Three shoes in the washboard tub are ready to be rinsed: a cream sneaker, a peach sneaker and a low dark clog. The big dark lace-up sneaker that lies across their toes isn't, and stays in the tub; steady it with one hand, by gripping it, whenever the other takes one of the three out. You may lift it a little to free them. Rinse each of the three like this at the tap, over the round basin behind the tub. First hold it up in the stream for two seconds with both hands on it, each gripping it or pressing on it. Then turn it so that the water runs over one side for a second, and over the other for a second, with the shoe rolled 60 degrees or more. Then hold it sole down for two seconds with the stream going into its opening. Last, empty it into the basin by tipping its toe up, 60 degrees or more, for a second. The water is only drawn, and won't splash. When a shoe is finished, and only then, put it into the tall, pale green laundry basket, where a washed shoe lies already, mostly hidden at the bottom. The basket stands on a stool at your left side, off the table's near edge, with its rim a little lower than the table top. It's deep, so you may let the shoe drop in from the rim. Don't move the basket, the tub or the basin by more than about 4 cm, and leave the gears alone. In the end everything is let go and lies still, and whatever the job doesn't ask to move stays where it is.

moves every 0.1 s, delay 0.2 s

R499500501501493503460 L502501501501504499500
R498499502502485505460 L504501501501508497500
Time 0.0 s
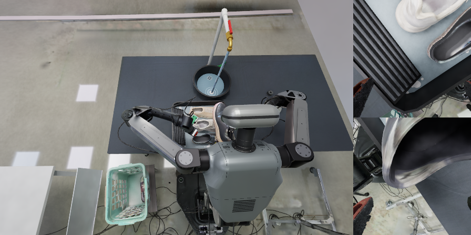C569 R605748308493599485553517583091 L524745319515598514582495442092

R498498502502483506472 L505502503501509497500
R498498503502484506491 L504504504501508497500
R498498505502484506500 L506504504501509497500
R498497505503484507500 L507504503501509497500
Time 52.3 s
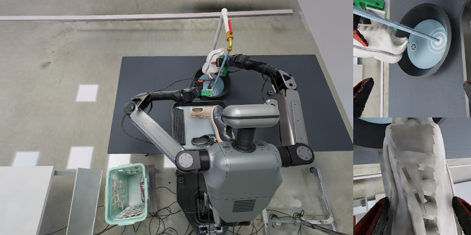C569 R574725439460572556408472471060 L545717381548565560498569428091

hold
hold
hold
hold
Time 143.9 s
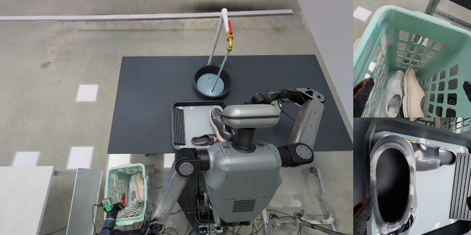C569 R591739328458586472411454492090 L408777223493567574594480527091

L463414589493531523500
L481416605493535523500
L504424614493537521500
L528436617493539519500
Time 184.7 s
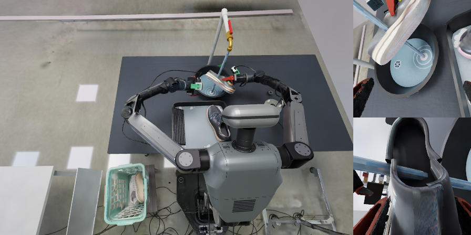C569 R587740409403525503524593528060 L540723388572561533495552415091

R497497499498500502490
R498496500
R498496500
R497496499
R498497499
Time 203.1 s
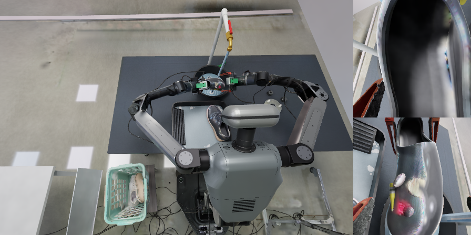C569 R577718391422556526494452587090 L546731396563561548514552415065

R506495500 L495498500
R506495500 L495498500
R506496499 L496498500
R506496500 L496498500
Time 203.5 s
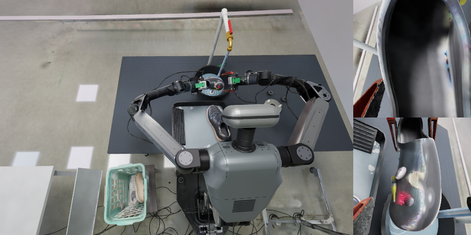C569 R579716390422556526494452587090 L545731396563561548514552415065

R505497500 L496498499
R504497500 L496498499
R504497499 L497498500
R504497500 L497498500
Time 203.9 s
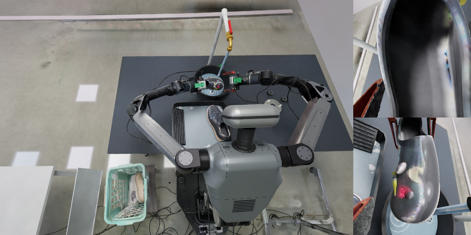C569 R580714390422556526494452587090 L544730396563561548514552415065

R504498500 L497498500
R504498500 L497499500
R504498500 L497499500
R503498500 L497499500
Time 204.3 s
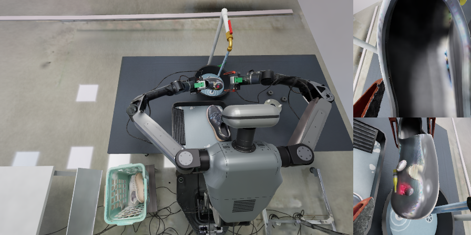C569 R581714390422556526494452587090 L544730396563561548514552415065

R503498500 L497498500
R503498500 L497498500
R504498500 L498499500
R504498500 L498499500
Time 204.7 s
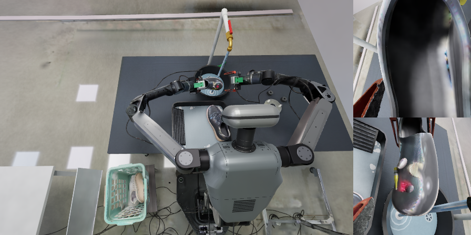C569 R582713389422556526494452587090 L543730396563561548514552415065

R504498500 L498499500
R503497500 L498499499
R503497500 L498499500
R502498500
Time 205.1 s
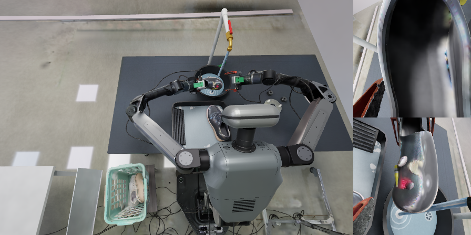C569 R583712389422556526494452587090 L542730396563561548514552415065

R502499500
hold
R502500501
R502500501
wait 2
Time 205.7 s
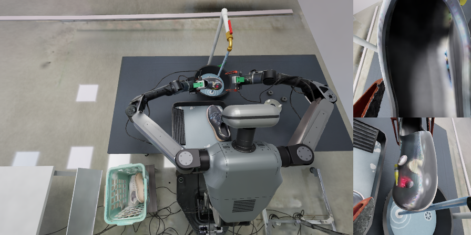C569 R583712389422556526494452587090 L542730396563561548514552415065

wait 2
L493501500499499501490
L474504502498496504490
L446508504496491508490
L417510502494486512490
L392510495492482514490
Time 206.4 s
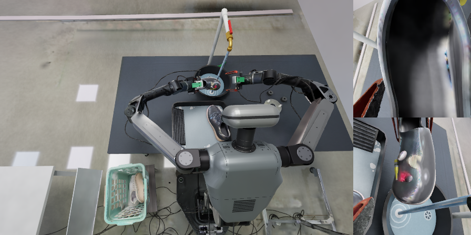C569 R583712389422556526494452587090 L537730395560564548514550415065

L375509483490480515490
L364507467487478515490
L361505448484477514490
L367501429482477511490
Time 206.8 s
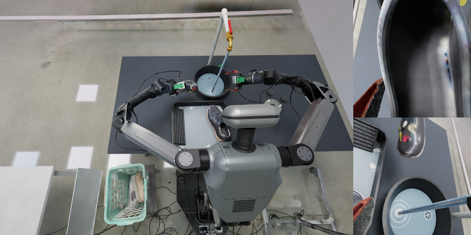C569 R583712389422556526494452587090 L498735390536580548522542412065

L378499412481478508490
L394497400481479504490
L413496393481481500490
L433496392482483497490
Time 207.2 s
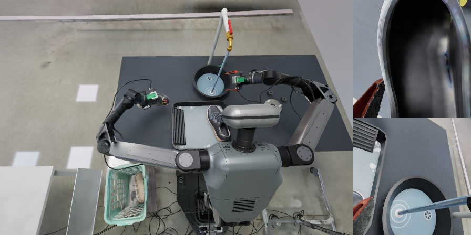C569 R583712389422556526494452587090 L452736361514594531540523411065

L452496397484485495490
L468496406486488494490
L481496421489491494490
L490497440492493494490
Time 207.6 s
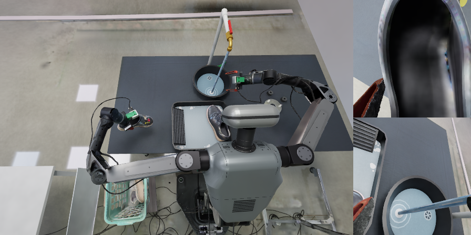C569 R583712389422556526494452587090 L430735322514598510556500417065

L495499463495496496490
L498500482497498498490
L500500492
L501500495
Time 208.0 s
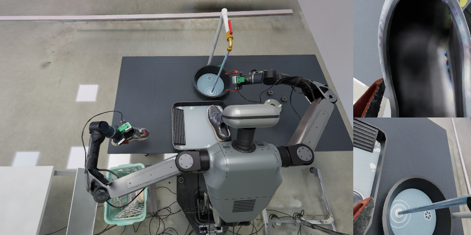C569 R583712389422556526494452587090 L426734303520598504562490422065

L501501496
L501501496
L501501496
L500501497
L500501498
hold
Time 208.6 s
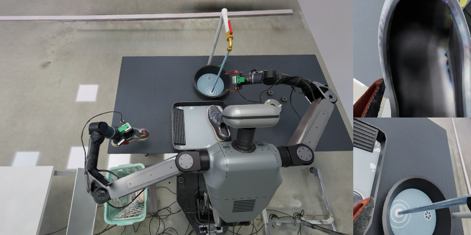C569 R583712389422556526494452587090 L426733302520598503562490422065

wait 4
L494498497501497500490
L476495488505489500490
L453493473511477501490
L434495449515465500490
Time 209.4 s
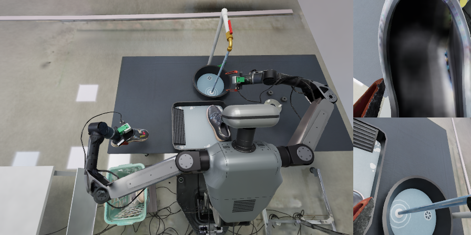C569 R583712389422556526494452587090 L425733301521598504564489424065

L428504422518456497490
L436521397521450494490
L457545379521447490490
L486571373520447485490
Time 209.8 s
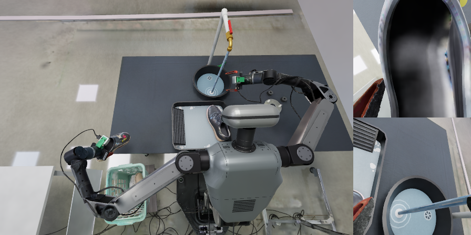C569 R583712389422556526494452587090 L401733280514594529591499459065

L517592383520451482490
L544602404518457481490
L559600430516464481490
L559582457513473484490
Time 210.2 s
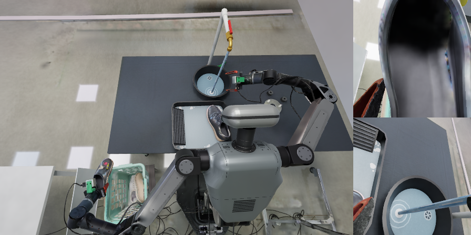C569 R583712389422556526494452587090 L397760234501583556596483523065

L541552481509484490490
L518523496504494496490
L502505503
L497499505
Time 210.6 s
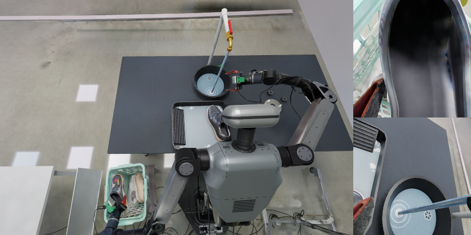C569 R583712389422556526494452587090 L416787217496575566579461548065

L497498504
L497498504
L498499503
L498499502
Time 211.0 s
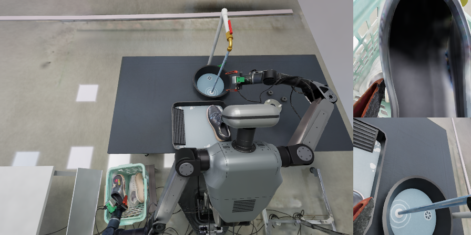C569 R583712389422556526494452587090 L416788217496574567579461548065

hold
hold
hold
hold
